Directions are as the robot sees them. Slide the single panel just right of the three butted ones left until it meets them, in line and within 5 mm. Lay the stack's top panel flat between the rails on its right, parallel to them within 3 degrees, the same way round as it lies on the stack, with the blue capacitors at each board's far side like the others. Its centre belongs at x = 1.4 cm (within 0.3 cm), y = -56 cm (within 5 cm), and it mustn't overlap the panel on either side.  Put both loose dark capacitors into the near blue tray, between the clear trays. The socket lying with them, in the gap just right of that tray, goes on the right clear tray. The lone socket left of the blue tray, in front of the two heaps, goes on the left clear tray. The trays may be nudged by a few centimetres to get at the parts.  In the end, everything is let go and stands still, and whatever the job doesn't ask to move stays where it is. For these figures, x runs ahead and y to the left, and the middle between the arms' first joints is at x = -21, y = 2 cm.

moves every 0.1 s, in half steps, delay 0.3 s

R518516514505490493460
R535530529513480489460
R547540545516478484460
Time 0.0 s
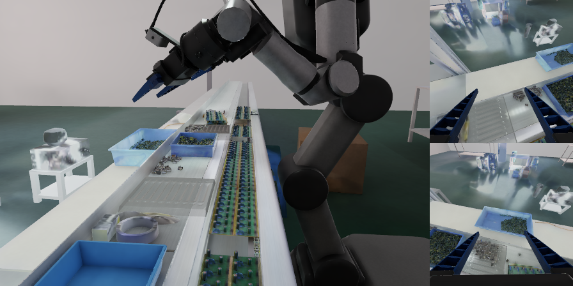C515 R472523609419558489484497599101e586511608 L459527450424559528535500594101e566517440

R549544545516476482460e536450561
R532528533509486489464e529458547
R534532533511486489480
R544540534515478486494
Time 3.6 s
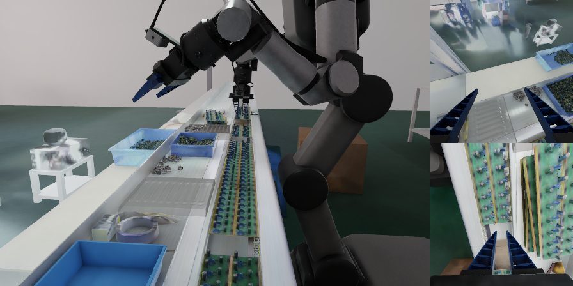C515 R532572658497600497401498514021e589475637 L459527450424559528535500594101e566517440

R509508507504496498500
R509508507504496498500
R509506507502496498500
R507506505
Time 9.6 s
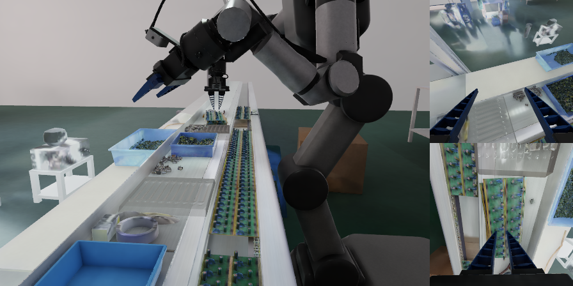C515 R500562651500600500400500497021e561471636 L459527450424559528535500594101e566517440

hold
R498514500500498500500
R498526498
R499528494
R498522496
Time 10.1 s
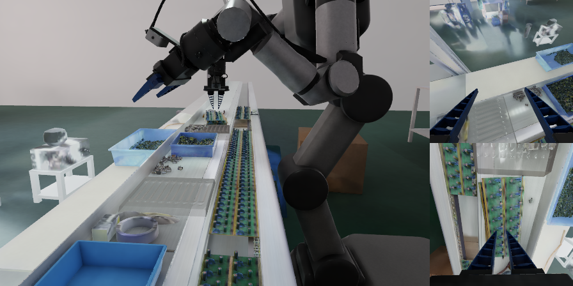C515 R500562651500600500400500496021e561471635 L459527450424559528535500594101e566517440

R498516498
R498512500
R498512500
R500512500e492496499
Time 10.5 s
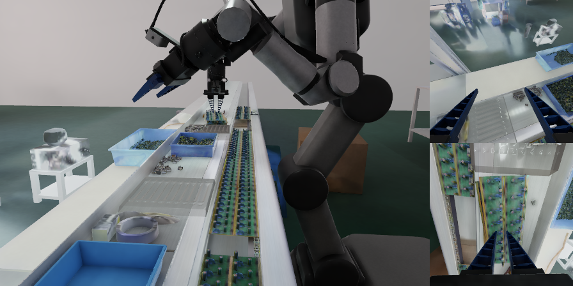C515 R500567650500600500400500496021e560474634 L459527450424559528535500594101e566517440

R500512500e492494499
R501510506
R498506502
hold
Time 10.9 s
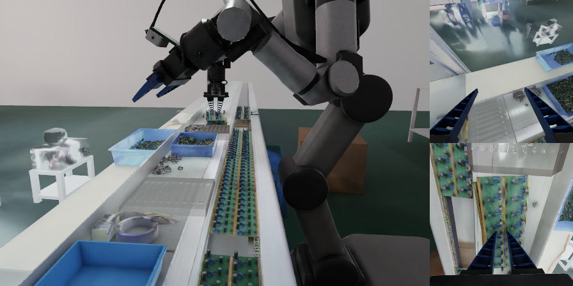C515 R500570650500600500400500496021e559474634 L459527450424559528535500594101e566517440

hold
hold
hold
R500500500500498500479
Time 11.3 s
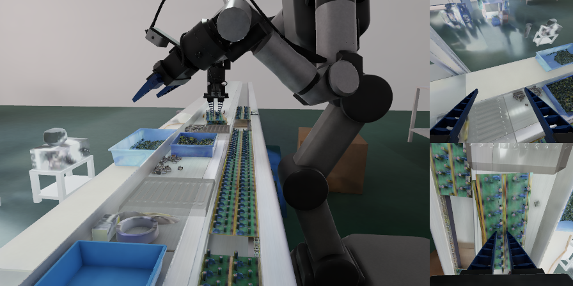C515 R500570650500600500400500496021e558474634 L459527450424559528535500594101e566517440

R500500500500498500479
R500500500500500500492
hold
hold
hold
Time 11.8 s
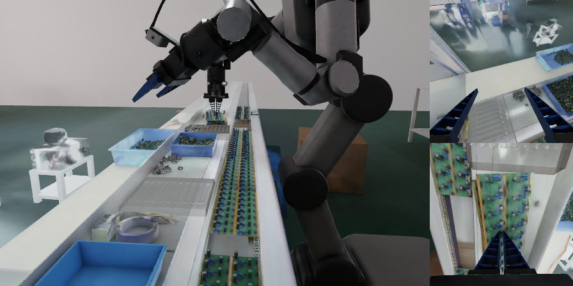C515 R500570650500600500400500495005e559473634 L459527450424559528535500594101e566517440

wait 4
R504482504
R509462505500504500496
R534468519500506500496
R557486528500506500496
R549498523
R547500523502504498495
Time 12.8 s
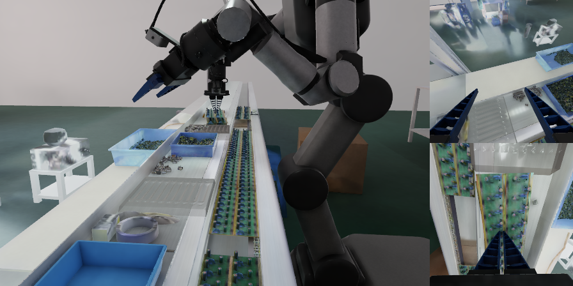C515 R502565651499600499400499497005e562471636 L459527450424559528535500594101e566517440

R555500524500506500495
R555500526
R555500526500504498495
R559500528500504500495
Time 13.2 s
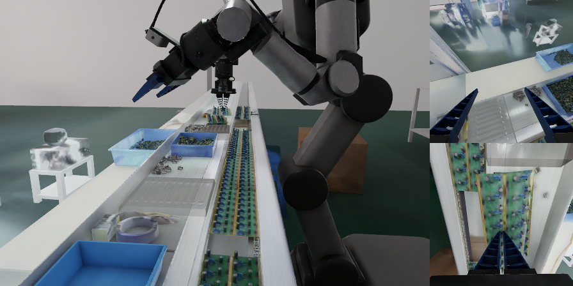C515 R512565656500600500400500501005e569466639 L459527450424559528535500594101e566517440

R553500527
R555502524502506498495
R559504528500506500495
R555504524
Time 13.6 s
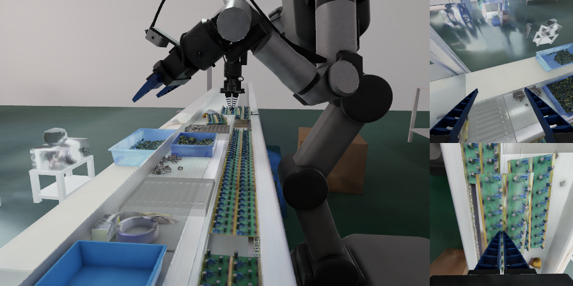C515 R523565662500600500400500504005e576460641 L459527450424559528535500594101e566517440

R544518520500504498495
R531528513
R531532513500504500495
R519520506
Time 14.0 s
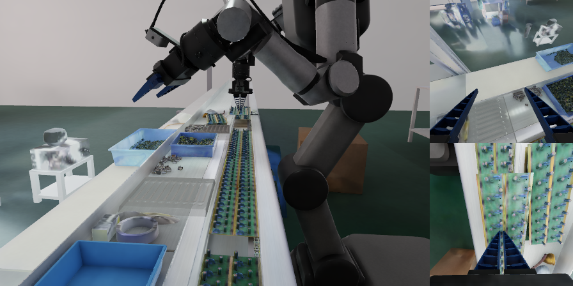C515 R532567666500600500400500507005e580457642 L459527450424559528535500594101e566517440

R510518503
R504520502
R502520500
R500516500
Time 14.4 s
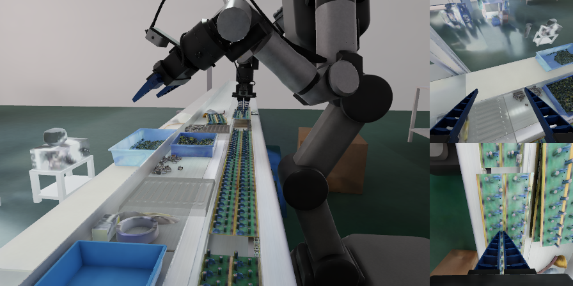C515 R536572668500600500400500508005e581460641 L459527450424559528535500594101e566517440

R500514500
R500512500
R500512500
R500512500
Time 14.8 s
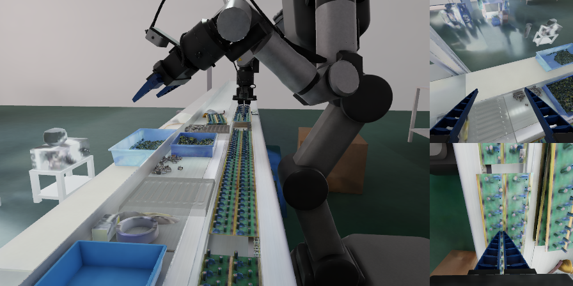C515 R537575667500600500400500509005e581463641 L459527450424559528535500594101e566517440

R500510500
R500504500
hold
hold
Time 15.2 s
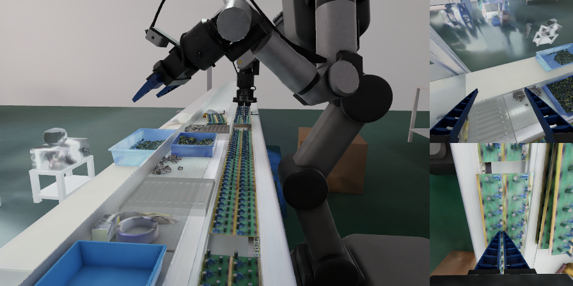C515 R537578667500600500400500509005e581465640 L459527450424559528535500594101e566517440

hold
R500510500499500490495
R500516500498500482495
R490512497499500488495
R488508499
R494510499
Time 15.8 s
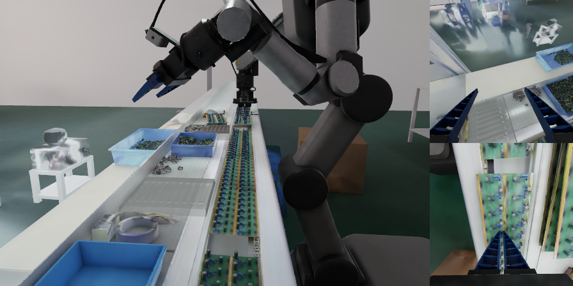C515 R538580668507600499401507508005e579468640 L459527450424559528535500594101e566517440

R500510498
R498506500500500502495
R496504500501500506495
R498508500501500512495
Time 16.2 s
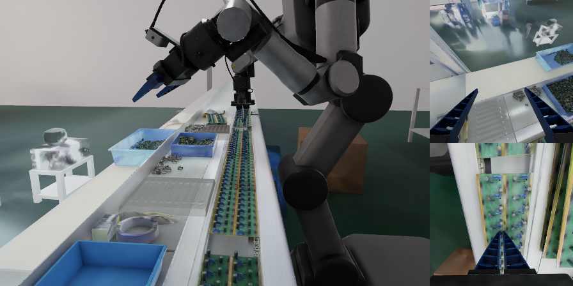C515 R537582667508600499401509508005e576471639 L459527450424559528535500594101e566517440

R500510500500500518495
R500504500499500512495
hold
hold
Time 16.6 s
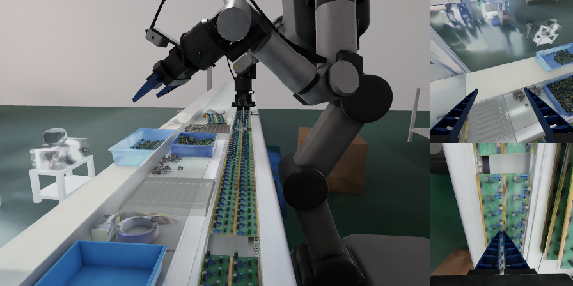C515 R536583667501600500400501508005e578471639 L459527450424559528535500594101e566517440

hold
R498500500500500500514
R500500500500500500513
R500500500500500500510
hold
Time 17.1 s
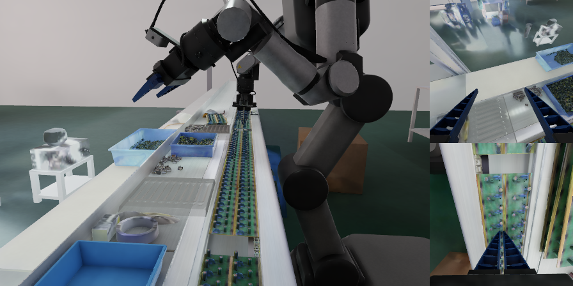C515 R536583667499600500400499508007e580470639 L459527450424559528535500594101e566517440

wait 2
R500472500
R500444500
R498418500500494500500
R501410494498490500500
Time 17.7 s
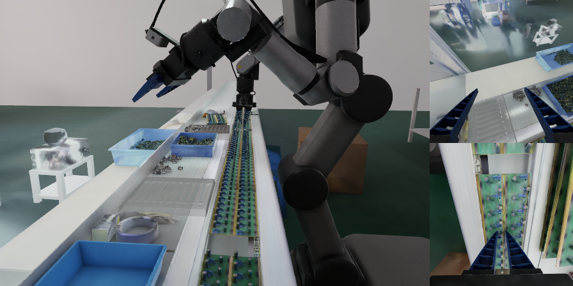C515 R536582667499600499400499508017e580467640 L459527450424559528535500594101e566517440

R489436473498488500500
R479466452500490498500
R474482440498492500500
R469490439498490500500
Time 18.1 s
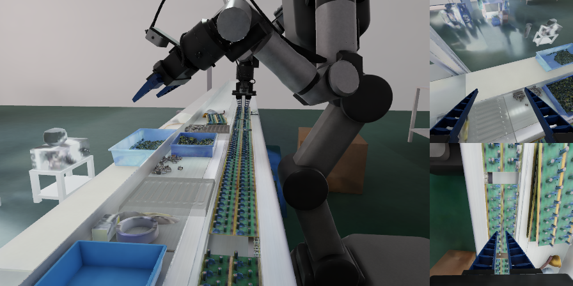C515 R534566665498600498400498503017e582455642 L459527450424559528535500594101e566517440

R469500437498492500500
R465502431496492500500
R477502454498494500500
R475502452498494502500
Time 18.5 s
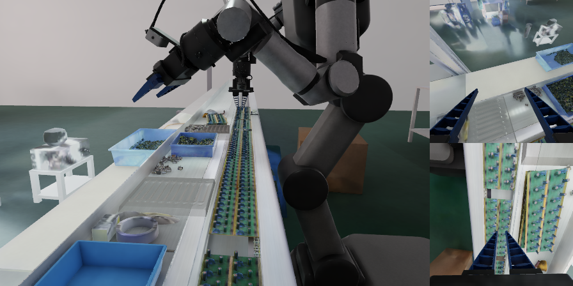C515 R529564653499600497400499498017e580452642 L459527450424559528535500594101e566517440

R474504442498494500500
R466504429496492500500e492538497
R475502452498494502500e496530496
R471502451498494502500
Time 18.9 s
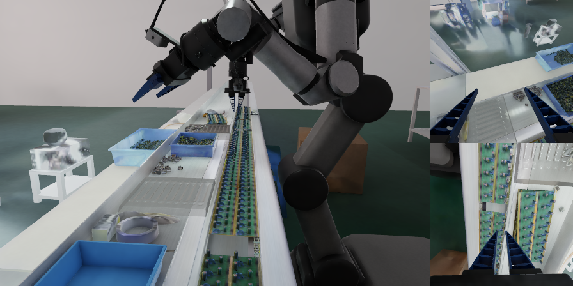C515 R524564642499600496400499495017e579456642 L459527450424559528535500594101e566517440

R470502445498494500500
R462502428496492502500
R475502454498494502500
R477502452498494500500
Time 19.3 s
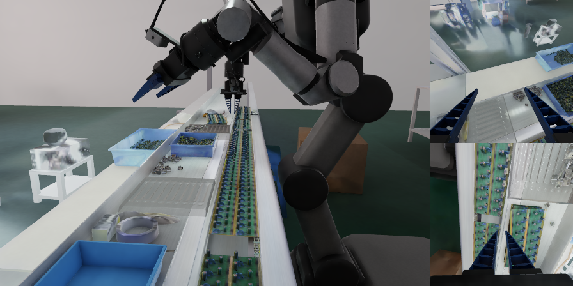C515 R518565632499600495400498490017e576462641 L459527450424559528535500594101e566517440

R472504445498494500500
R462504428496492502500
R475502452
R475500452498494500500
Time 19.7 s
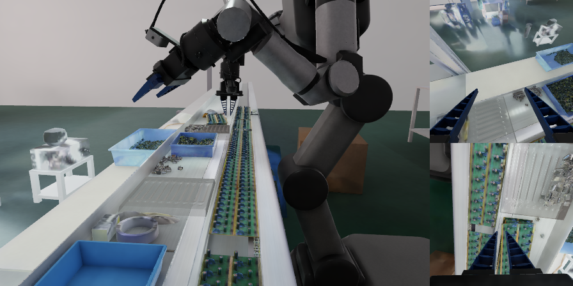C515 R513566621498600494401498487017e572467639 L459527450424559528535500594101e566517440

R472502445498494500500
R464504429496492500500
R477502452498494500500
R475502454500494500500
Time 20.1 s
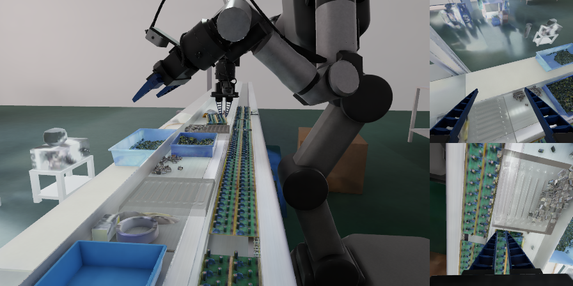C515 R508566611498600493401497483017e567473636 L459527450424559528535500594101e566517440

R472502445500494500500e456510480
R464502429496492502500e449510475
R475500456498494502500
R475502456500496500500
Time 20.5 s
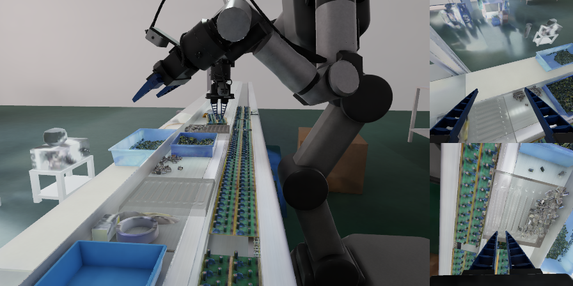C515 R503567600499600492402497479017e560478633 L459527450424559528535500594101e566517440

R470504447500494500500
R464502429496492500500e448508467
R477502454e460492480
R475500456500494502500
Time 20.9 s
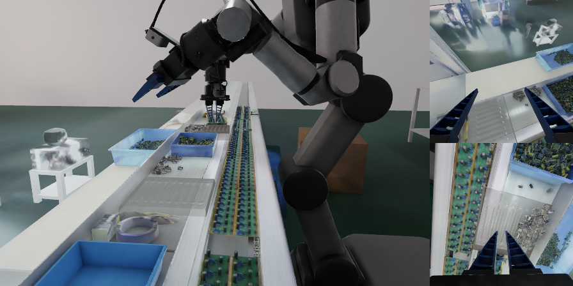C515 R497567589499600491403496475017e553480628 L459527450424559528535500594101e566517440

R470502447500494502500
R467502435498492500500
R477502456
R480502464500496500500e468488479
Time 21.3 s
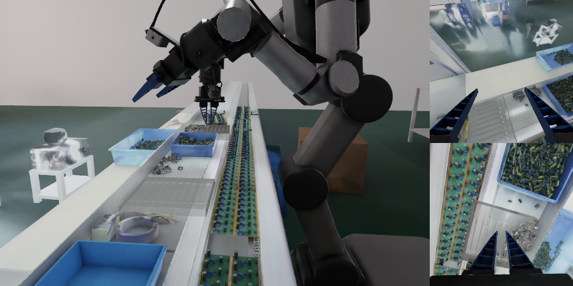C515 R492568579498599489404495472017e545481623 L459527450424559528535500594101e566517440

R483502468e468484479
R481500470500496502500
R485500473
R490502479500496500500
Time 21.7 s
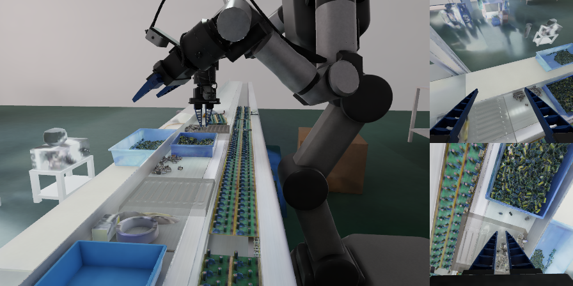C515 R487568570499599489405496469017e539482617 L459527450424559528535500594101e566517440

R490502483e481486488
R493502487e483482492
R491498493
R493500491
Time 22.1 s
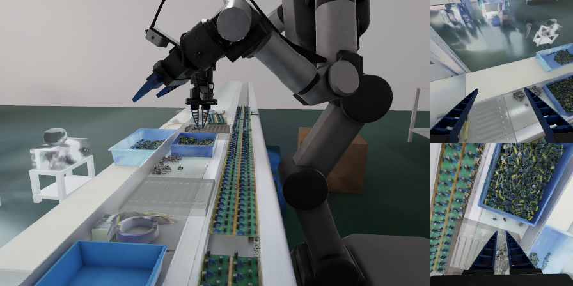C515 R485569565499599488406495467017e535482613 L459527450424559528535500594101e566517440

R495500488500498500500
R495502488
R497500494
Re494488501
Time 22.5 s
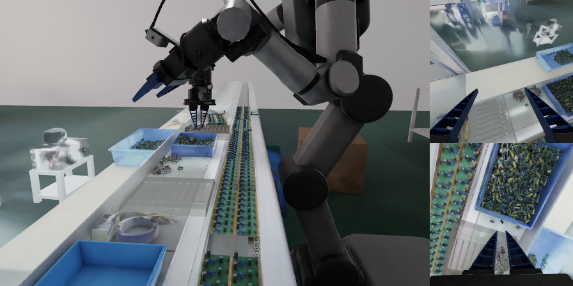C515 R484569563499599488406495467017e533480612 L459527450424559528535500594101e566517440

Re494486503
hold
hold
hold
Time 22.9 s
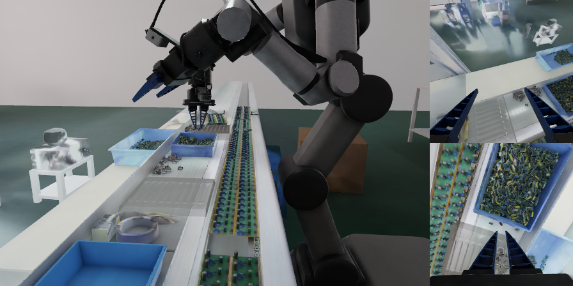C515 R484569563499599488406495466017e532479611 L459527450424559528535500594101e566517440

hold
R500522498
R502538496
R508538497
R506532497
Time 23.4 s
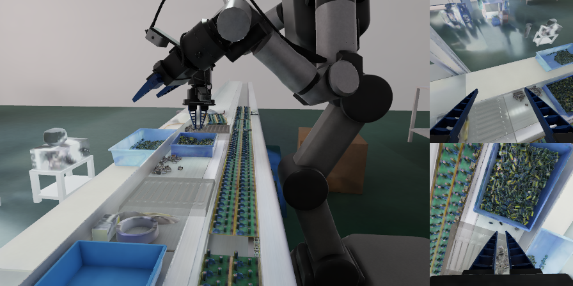C515 R483570562498599488406495466017e531480611 L459527450424559528535500594101e566517440

R502528498
R504524498
R502520498
R502516500
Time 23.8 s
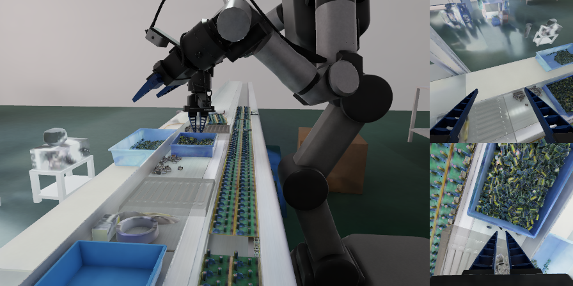C515 R483576562499599488406495466017e531482609 L459527450424559528535500594101e566517440

R502514500
R502514500
R502516498
R502516500
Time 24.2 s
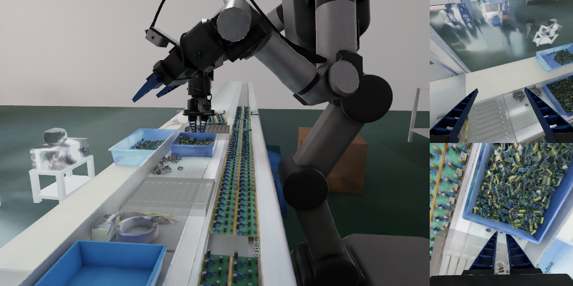C515 R483579561499599488406495466017e531484607 L459527450424559528535500594101e566517440

R504512500
R502506502
hold
hold
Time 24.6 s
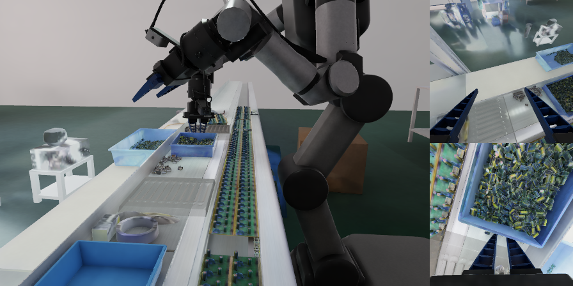C515 R484581561499599488406495466017e531485606 L459527450424559528535500594101e566517440

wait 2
R502502500498500500489
R502502500498500500489
R502500502500500500495
hold
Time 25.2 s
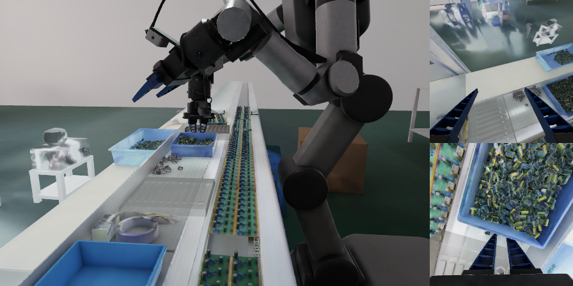C515 R484582561499599488406495466011e532485606 L459527450424559528535500594101e566517440

hold
hold
R498500500500500500506
hold
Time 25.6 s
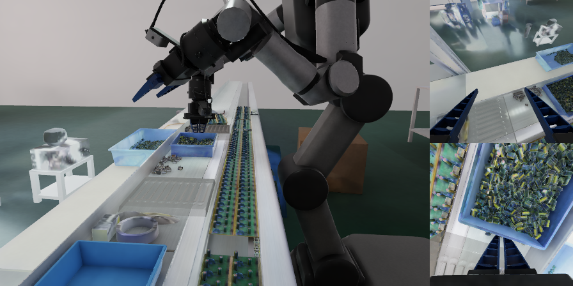C515 R484582561499599488406495466006e532485607 L459527450424559528535500594101e566517440

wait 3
R500474502
R501452506
R496426500
R495412494502502500500
R490440465504508502500
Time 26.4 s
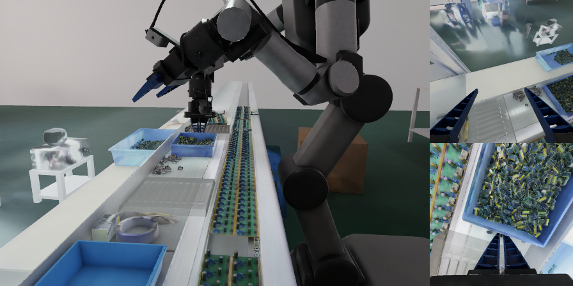C515 R484577562500599488406495466006e531483608 L459527450424559528535500594101e566517440

R488476439506514501500
R497496434506512499500
R495512454506510499500
R497526470504506500500e480496464
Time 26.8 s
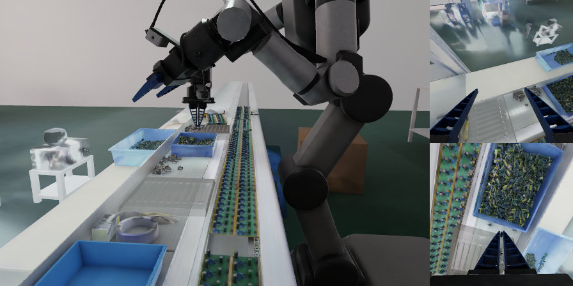C515 R483566556499600491404497472006e528479607 L459527450424559528535500594101e566517440

R500528478502504498500e483494472
R497514492
R500514498
R500520500
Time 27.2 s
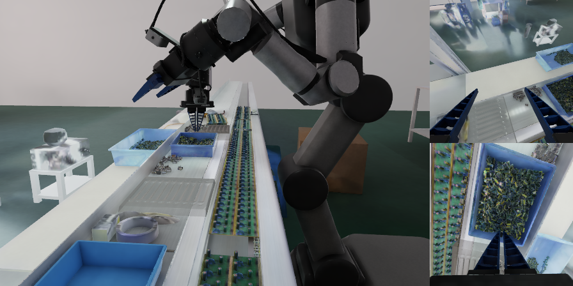C515 R483569548499600493403498477006e524480599 L459527450424559528535500594101e566517440

R502522502
R502518502
R502516502e496496496
R502516502e496494496
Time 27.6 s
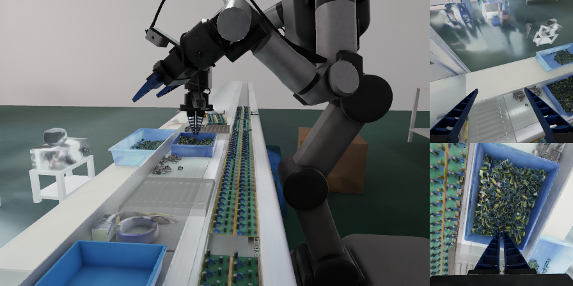C515 R482572547499600493403498478006e524480597 L459527450424559528535500594101e566517440

R500512504
R500512502
R500508500
R502506502
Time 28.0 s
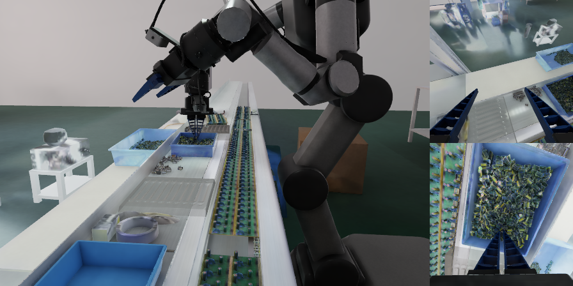C515 R483575548500600494403498478006e523480596 L459527450424559528535500594101e566517440

hold
hold
hold
R502502500500500500517
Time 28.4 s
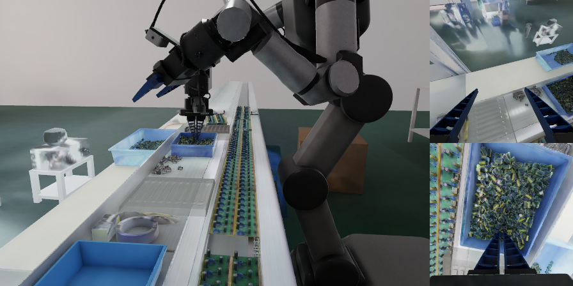C515 R482576548499600493403498478006e523480596 L459527450424559528535500594101e566517440

R502502500500500500517
R500500500500500500510
hold
hold
hold
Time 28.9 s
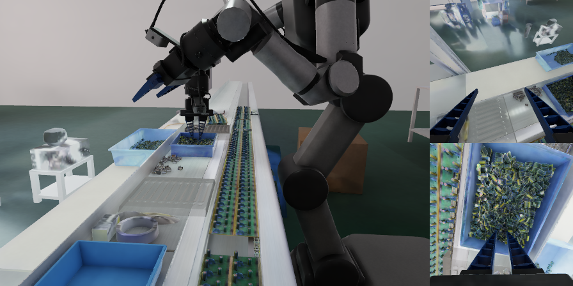C515 R483576548499600494403498478021e523480596 L459527450424559528535500594101e566517440

R500474500
R502448502
R509452525502506502500
R519472544506512501500
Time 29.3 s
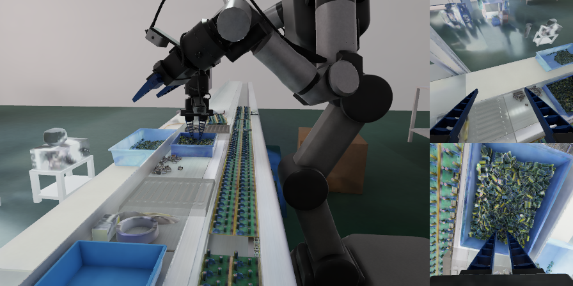C515 R484575548500600494403499478021e524479598 L459527450424559528535500594101e566517440

R523488546506510499500
R520498536504508498500
R517504532504508500500
R515504527504506500500e504484518
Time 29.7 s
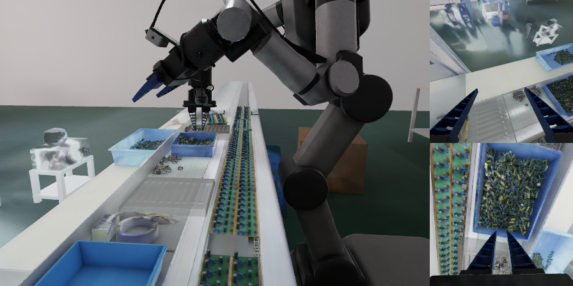C515 R486568554499600496401499484021e525475603 L459527450424559528535500594101e566517440

R514504521e501482514
R506500519502502500500
R506500515
R505500512502504500500
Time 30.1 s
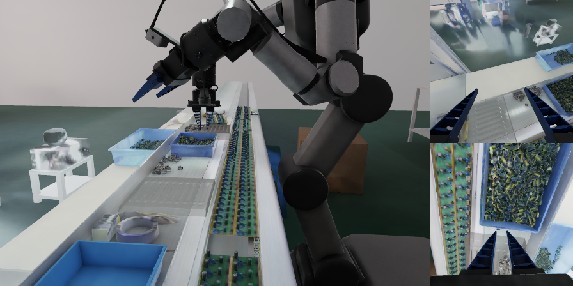C515 R490569559500600498401500488021e526474607 L459527450424559528535500594101e566517440

R505502512
R507502511
R507502513502502500500
R505502508
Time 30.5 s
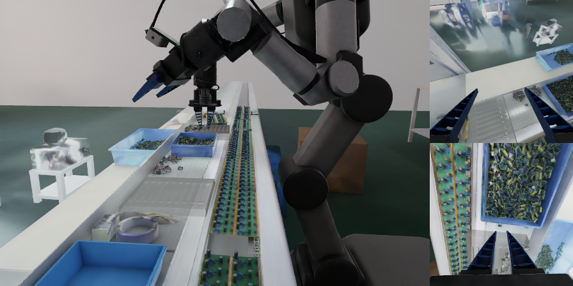C515 R490569562500600499401500490021e527473609 L459527450424559528535500594101e566517440

R500502504e496490500
Re496490500
R496498502
R498498502
